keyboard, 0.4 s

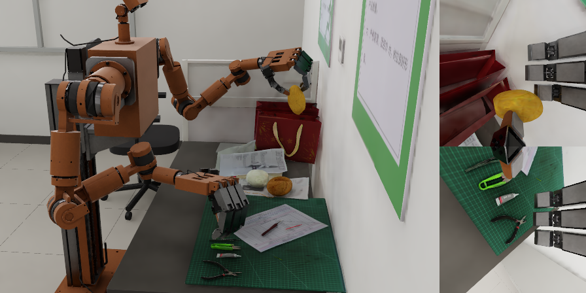R 11 761 1405, 0 100 -1, -4 1 100, 54, tips -134 -49 134, -154 -111 132, -132 -141 130, -108 -166 117. L 323 546 2217, 25 94 21, 92 -30 26, 38, tips -131 60 129, -143 115 123, -106 129 125, -83 155 114. Camera 866, 0 34 94, 100 0 0

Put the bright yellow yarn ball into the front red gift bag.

R> x1 L> d1 f2 w7 q1 x1
